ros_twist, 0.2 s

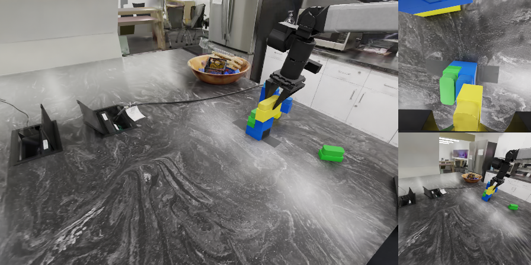R 417 -60 149, 17 -5 -98, -95 27 -18, 30. Camera 288 568 460, 43 -69 -58, -84 -54 2

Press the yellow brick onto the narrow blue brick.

twist: {linear: {x: 0.000, y: -0.002, z: -0.001}, angular: {x: -0.01, y: -0.01, z: 0.01}}
gripper: {position: 0.013}
